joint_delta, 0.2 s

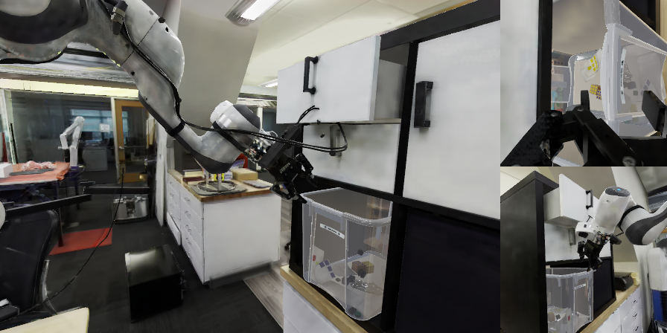R joints -6 8 14 -116 -68 148 -20, 704 38 371, 65 -39 -65, -71 1 -71, 56. Camera 227 -454 542, 49 86 -15, 87 -49 2

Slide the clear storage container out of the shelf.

R500500500500503501499501
